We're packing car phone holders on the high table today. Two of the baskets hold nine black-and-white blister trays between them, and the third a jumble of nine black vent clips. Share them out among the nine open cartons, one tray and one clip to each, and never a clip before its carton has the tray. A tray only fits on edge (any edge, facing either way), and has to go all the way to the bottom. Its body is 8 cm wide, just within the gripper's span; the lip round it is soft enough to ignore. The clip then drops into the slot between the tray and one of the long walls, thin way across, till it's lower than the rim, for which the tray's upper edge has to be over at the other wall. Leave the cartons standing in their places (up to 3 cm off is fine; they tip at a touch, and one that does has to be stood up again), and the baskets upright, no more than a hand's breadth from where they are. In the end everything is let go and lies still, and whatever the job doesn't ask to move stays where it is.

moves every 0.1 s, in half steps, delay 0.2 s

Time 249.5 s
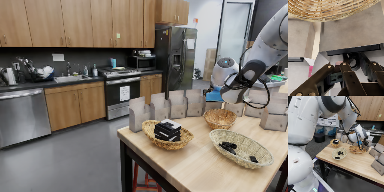C518 R611583487519574564404500529025e609486347

R502496495
R500496496
R500496496
hold
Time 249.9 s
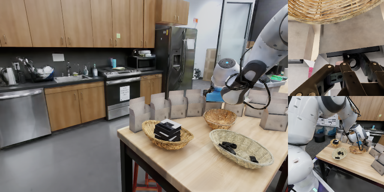C518 R611583486519574564404500528025e609485346

hold
hold
R500500500499500498514
R498502501499500498511
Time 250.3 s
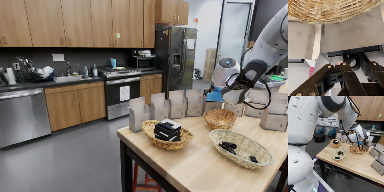C518 R611583486519574564404499529025e609485346

R498502501499500498511
R500502500499500498505
hold
hold
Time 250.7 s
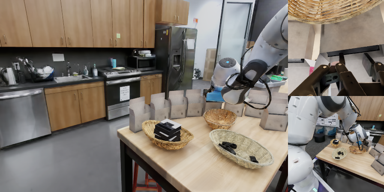C518 R611583486518574564404499528036e609485346

hold
hold
hold
hold
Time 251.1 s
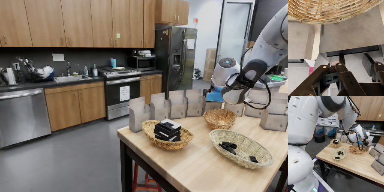C518 R610583486519575564404499529036e609485346

hold
hold
hold
hold
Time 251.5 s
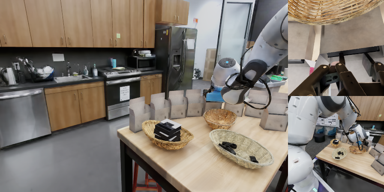C518 R611583485519575564404500529036e609485346

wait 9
R499490498
R499482494
R497466481
R495452469499502503500
R482442446491502509540
R469442426483504516540
R445452405471506527540
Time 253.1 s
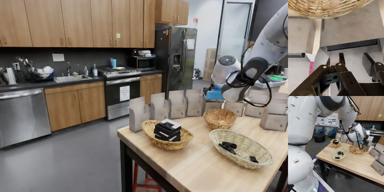C518 R610578485520574564404500529039e610482343

R426464392462508534539
R407480382452510542530
R396492381447512544521
R389500382443514546512
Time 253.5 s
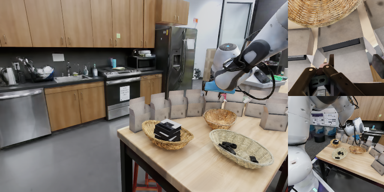C518 R599572470510588546407492536080e613476334

R389502389443514546500
R390500400443516546500
R389498407442518545500
R389498412439520544500
